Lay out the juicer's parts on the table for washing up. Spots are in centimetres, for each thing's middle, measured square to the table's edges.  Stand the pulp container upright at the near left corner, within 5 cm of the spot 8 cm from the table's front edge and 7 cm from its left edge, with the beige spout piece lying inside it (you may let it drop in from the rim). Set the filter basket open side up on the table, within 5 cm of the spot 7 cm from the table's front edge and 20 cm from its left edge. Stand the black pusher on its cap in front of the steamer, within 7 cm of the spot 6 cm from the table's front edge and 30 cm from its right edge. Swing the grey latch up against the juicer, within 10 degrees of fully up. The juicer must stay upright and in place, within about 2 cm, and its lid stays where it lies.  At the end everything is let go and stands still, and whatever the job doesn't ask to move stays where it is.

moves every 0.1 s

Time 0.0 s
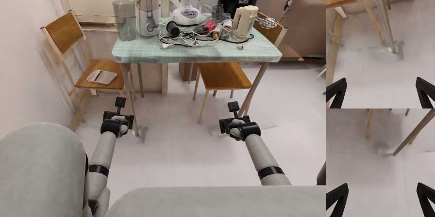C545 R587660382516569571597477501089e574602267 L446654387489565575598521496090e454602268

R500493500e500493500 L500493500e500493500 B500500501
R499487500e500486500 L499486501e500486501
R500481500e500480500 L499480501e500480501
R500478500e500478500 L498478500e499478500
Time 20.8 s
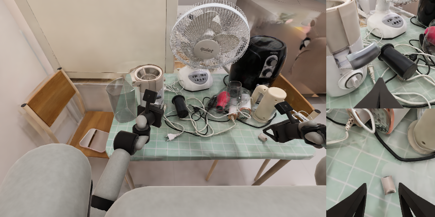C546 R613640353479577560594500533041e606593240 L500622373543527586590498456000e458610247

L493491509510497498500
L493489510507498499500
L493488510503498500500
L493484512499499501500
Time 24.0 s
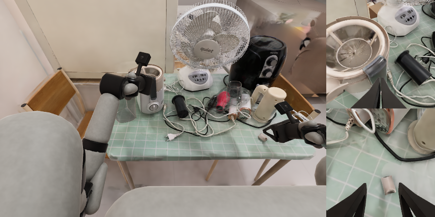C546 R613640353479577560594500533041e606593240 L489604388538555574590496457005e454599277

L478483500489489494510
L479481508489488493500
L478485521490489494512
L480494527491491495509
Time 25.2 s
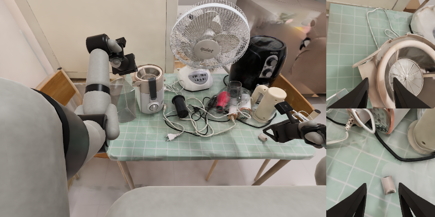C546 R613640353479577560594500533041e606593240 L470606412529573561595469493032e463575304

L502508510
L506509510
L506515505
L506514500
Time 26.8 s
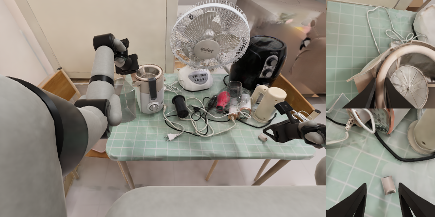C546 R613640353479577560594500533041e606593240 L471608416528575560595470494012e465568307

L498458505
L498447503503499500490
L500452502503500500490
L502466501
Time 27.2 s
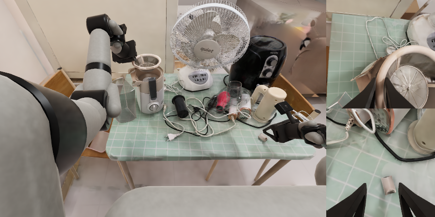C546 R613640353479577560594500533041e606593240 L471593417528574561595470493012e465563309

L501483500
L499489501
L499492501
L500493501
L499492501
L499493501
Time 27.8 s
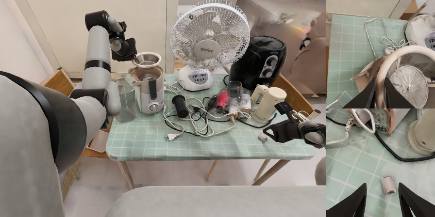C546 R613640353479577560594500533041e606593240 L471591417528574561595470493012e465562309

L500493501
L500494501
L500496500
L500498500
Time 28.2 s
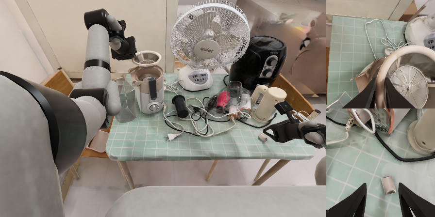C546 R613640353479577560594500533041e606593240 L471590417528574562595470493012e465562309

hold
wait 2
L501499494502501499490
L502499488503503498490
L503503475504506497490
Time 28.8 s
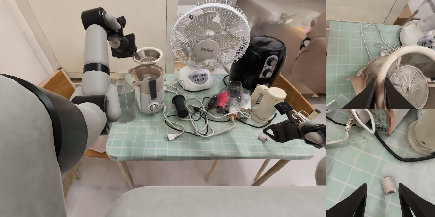C546 R613640353479577560594500533041e606593240 L473586414532569565594468489012e464567307

L503510464504509496490
L504511469504508496490
L504511469504508496490
L508507465505510495490
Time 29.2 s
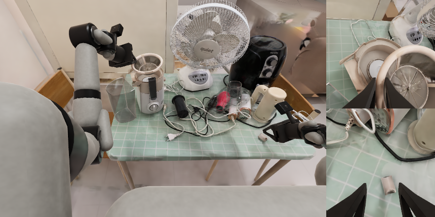C546 R613640353479577560594500533041e606593240 L474587402543562566590463476012e458582297

L508504463506510495490
L506507462505510495490e475523466
L504508461505510495490e472520463
L500507464506508496490
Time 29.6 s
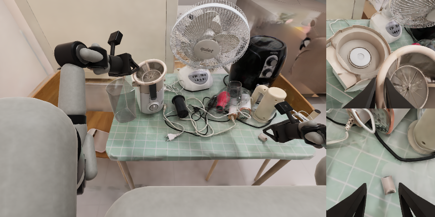C546 R613640353479577560594500533041e606593240 L478587387557551564582460459012e449591285

L502508465505509496490
L507511463505511496490
L506512462505510496490
L503510475502506498490
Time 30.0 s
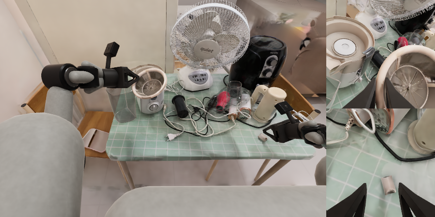C546 R613640353479577560594500533041e606593240 L480589375567543561574459447012e443596272

L504520481499506501490e480497477
L506525481500508502490e476493476
L506534475499509504490
L505528481497506502490
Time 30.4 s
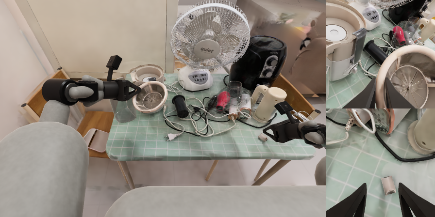C546 R613640353479577560594500533041e606593240 L481598367571544554570460440012e436595263

L504527490496504505490
L504532496496504507490
L503540495495504508490
L499528497496502506490
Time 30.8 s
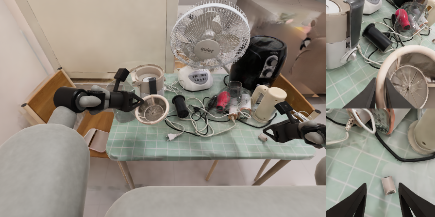C546 R613640353479577560594500533041e606593240 L483610365570553549570463439012e433594261

L501526498496503506490
L501533499495503507490
L501540497494503508490
L500526498496502506490
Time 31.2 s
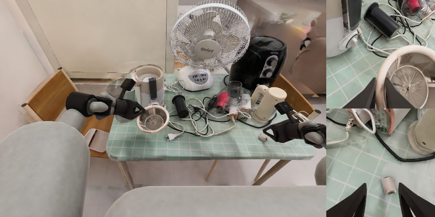C546 R613640353479577560594500533041e606593240 L484623364566562543572465440012e432592263

L500524499497503506490
L500532500496503507490
L501541497494503508490
L501525497496502505490
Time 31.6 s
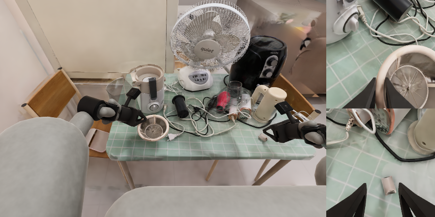C546 R613640353479577560594500533041e606593240 L484635363561570537573468440012e432591265

L500521500498502503490
L501528501499502503490
L502528497498502502490
L504523496
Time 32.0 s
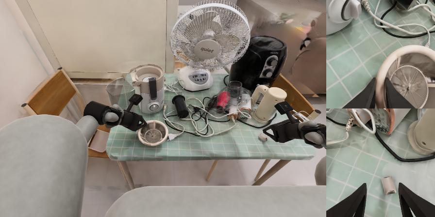C546 R613640353479577560594500533041e606593240 L483644364559573535573470439012e433591267

L502522498
L503520497
L503515496
L503508497499501499525
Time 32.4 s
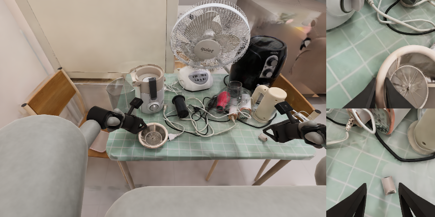C546 R613640353479577560594500533041e606593240 L483649365559573536573470439014e435592267

L503505496499501499525
L503503496499501500521
L502503497
L502503497
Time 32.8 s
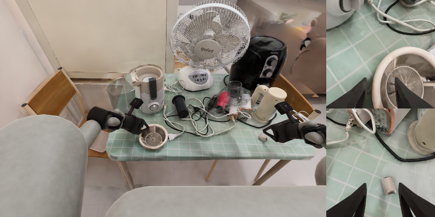C546 R613640353479577560594500533041e606593240 L483649365559572536573470439036e435592267

L502503496
L502503496
L499496498
L497491499
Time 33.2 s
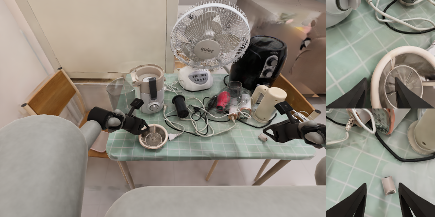C546 R613640353479577560594500533041e606593240 L484650364559573535573470439036e435592267

L491477501
L486465503
L485467504
L490475503
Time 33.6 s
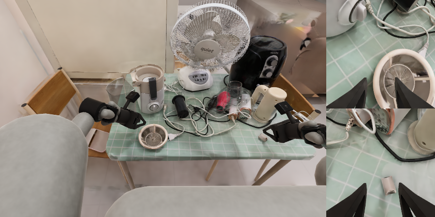C546 R613640353479577560594500533041e606593240 L480639365559573535573470439036e432589267

L495488500
L497494500
L498496500
L498496500
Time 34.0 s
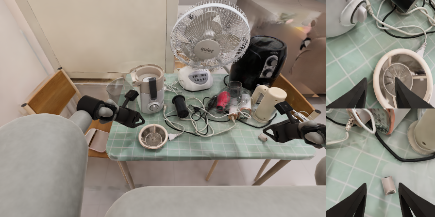C546 R613640353479577560594500533041e606593240 L479638364559573534573469439036e431588267

L498496501
L499497501
L500498501
hold
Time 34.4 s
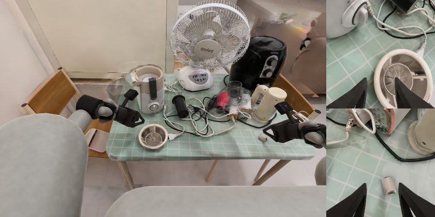C546 R613640353479577560594500533041e606593241 L479638364559573534573470439036e431588267

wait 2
R501504501
R502508501
R504519501500499500500
R507526502
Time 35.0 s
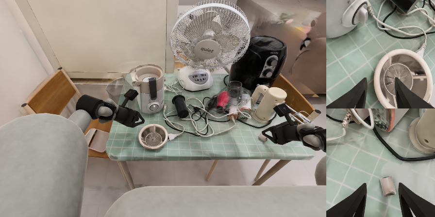C546 R614645354478577560594500534041e606593241 L479638364559573534573470439036e431588267

R507526502
R505522504500499500500
R501517506
R499517505
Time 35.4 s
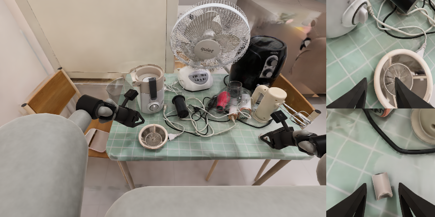C546 R617654354478578559593499536041e606593243 L479638364559573534573470439036e431588267

R498511504
R498507503
R500502503501500500460
R499501502501500500460
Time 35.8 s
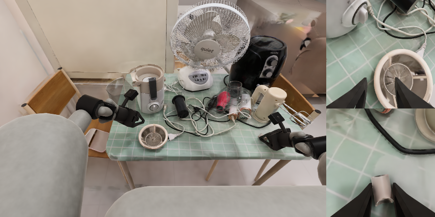C546 R616657355477577559593500536024e605594245 L479638364559573534573470439036e431588267

R499500501500500500474
R499500500500500500479
R499500500500500500479
R499500500500500500479
R497494499 L499492500
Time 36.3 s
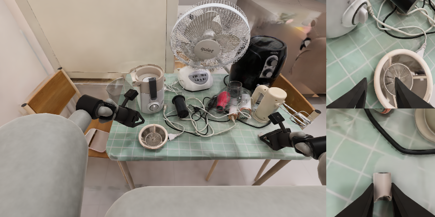C546 R616657355477577559593500536021e605594244 L479637364559573534573469439036e430588268

R496488498 L499485501
R489471496 L497467503501500502500
R487461493 L496453505502500504500
R473456495500494500490 L495442508503500505500
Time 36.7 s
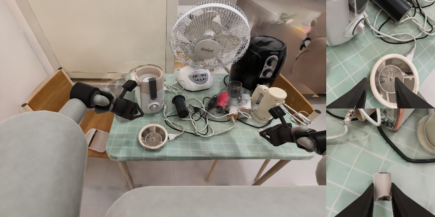C546 R611647354477577560593500536021e605594242 L479627365559573534573470438036e429586269

R467458496499489499490 L493440508503499506500
R468469497499487499490 L491449509502499505500
R474479498499488499490 L490459510502500505500
R477486498498488499490 L490465509501500505500
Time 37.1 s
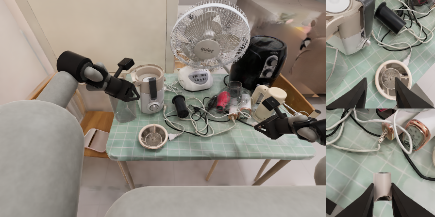C546 R599635354469578555586498551021e609589241 L476604369554576536575477437036e427577276

R484489500499491499490 L492477506501499503500
R482489500499491500490 L485486514501499504500e490473508
R478487500499489500490 L477492520500499505500e488465510
R472484501499486500490 L469488527502499508500
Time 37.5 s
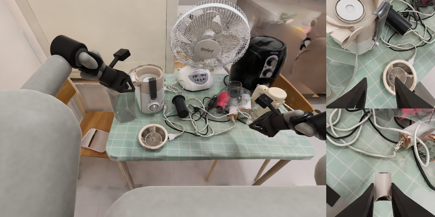C546 R591631353463579549578499562021e612585243 L470599375550578537576481438036e424568280

R483487502500490499490 L479487520503499506500
R484487501500491499490 L481498517502500505500
R479487499499489500490 L476506521501500506500
R474484500499487500490 L469507526501499507500
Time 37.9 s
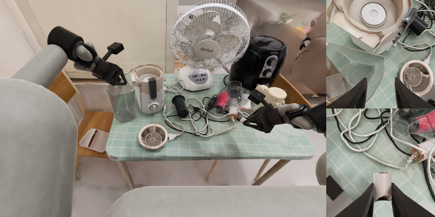C546 R584627354457580542569499572021e615581247 L462599383544581538577487437036e424560284

R483487502500491499490e510482511 L479498520502499505500
R481486501500489499490e510480513 L481497520502500505500
R477484500499487499490 L481503523502501505500
R476482501500487499490 L477504523501499505500
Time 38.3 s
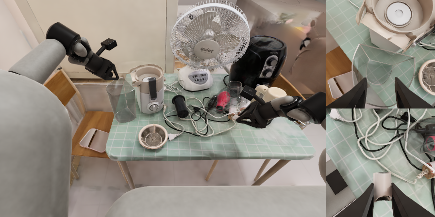C546 R575622354451580534557500582021e618575252 L452599391539583541578494438036e426554288

R474480503500485498490 L481501520502500505500
R473481502500484498490 L486500518502501504500
R479481503500488499490 L489502513501501503500
R485483504501491498490 L494502508
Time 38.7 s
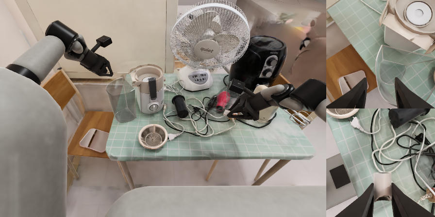C546 R564616354447581525541499591021e619569259 L446599398535583543578498438036e428552291

R484487501500491499490e501484514 L498502505500500502500
R486489501500492499490e501485513 L499502503
R491489502500493499490 L499503503
R493491502500495499490 L498503502
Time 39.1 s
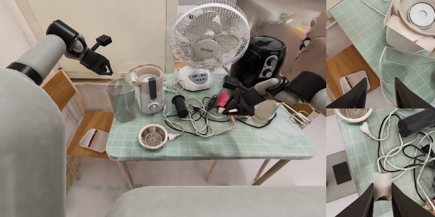C546 R559613354446582518531499595021e620565264 L445599399535583543579499438036e429551293

R494493501500497500490 L499503501
R494494500499497500490 L500503500
R494495500499496500490 L500503500
R494495501500496500490 L500503500
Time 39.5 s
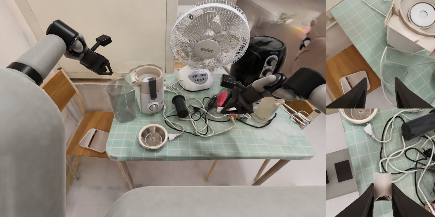C546 R557611354445582515527500596021e619563266 L445599399534584543579499438036e430551293

R494494501500497500490 L500503500
R494495500e500490505
R497497500e501491504
R501497501
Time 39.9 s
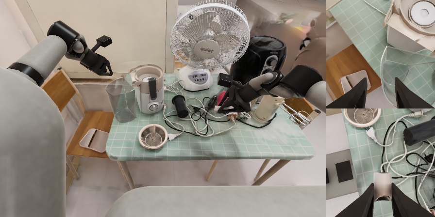C546 R554610354444582514524500597021e619562267 L445599399534584543579500438036e430551293

R502498501
R501498501
R501498501
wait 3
L501505502498500502500
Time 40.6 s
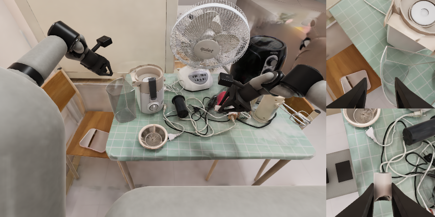C546 R555610355444582514524500597021e619562267 L445600400533584542579500438036e431551294

L503512504497500503500
L508522507495500504500
L510530510493500505500
L510519507495501503500
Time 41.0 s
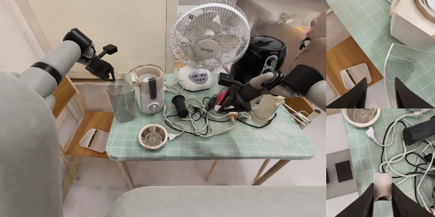C546 R555610355444582514524500597021e619562267 L445609402527589536579501439036e437551299

L511514505
L505515506500500501500
L499518503
L502513501
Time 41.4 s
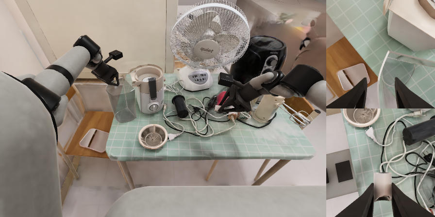C546 R555610355444582514524500597021e619562267 L448616403527590533578500437036e442553302

L500504502501499499465
L497500502501499500465
L496500501501499500479
L498500501
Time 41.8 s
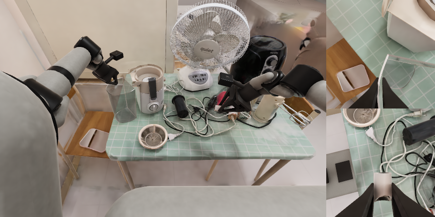C546 R555610355444582514524500597021e619562267 L449617403527590533578500437004e443553302

L498500501
L498500501
L498496499
L498493497
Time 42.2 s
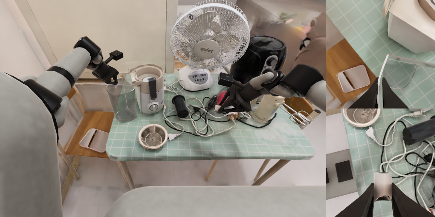C546 R555610355444582514524500597021e619562267 L449617403528590534578500437004e442553302

L497485493
L495478490
L495478493
L495483494
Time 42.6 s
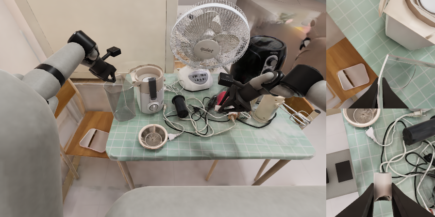C546 R555610355444582514524500597021e619562267 L448611400528590534578499438004e437552299

L497491496
L499494499
L500497500
L500497500
L500497500
L500496500
L500496500
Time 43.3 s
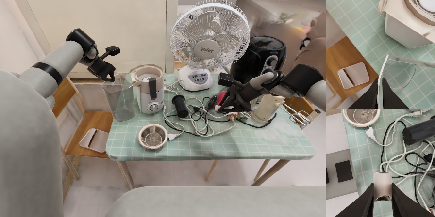C546 R555610355444582514524500597021e619562267 L447610400528590534578500438004e436551298

L500497500
hold
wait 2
L501498495500502500497
L504498489500504500497
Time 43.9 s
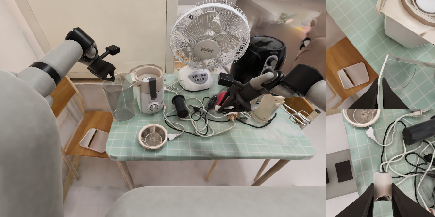C546 R555610355444582514524500597021e619562267 L448608399528590534577500436004e435551297

L507499477500508500497
L509500467499511500497
L503504473498508500497
L502503474499508500497
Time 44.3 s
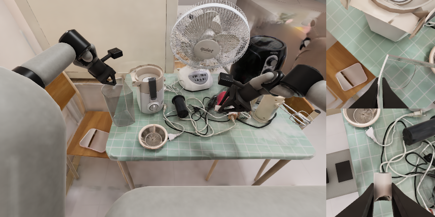C546 R555610355444582514524500597021e619562267 L451607390532590531570500428004e428550291

L509500469500511500497
L512499468500512500497
L508506469499511500497
L507511468499511500497
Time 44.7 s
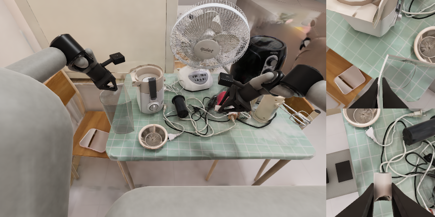C546 R555610355444582514524500597021e619562267 L456607377536590525556501417004e420548282

L506519478498507499497
L501523491
L499519499
L501514500
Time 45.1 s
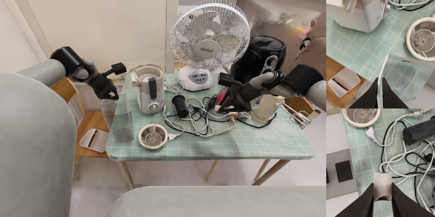C546 R555610355444582514524500597021e619562267 L456613373538590522553498415004e419549279

L502508501
L501506501
L501503501501500500529
L500502501501500500529
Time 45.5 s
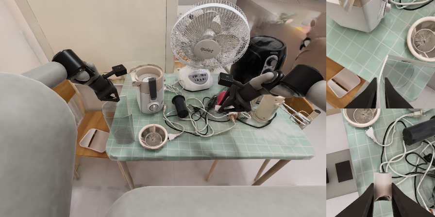C546 R555610355444582514524500597021e619562267 L456615373538590523553499416019e419550279

L501501501500500500522
L501502500
L501501501
L500501501
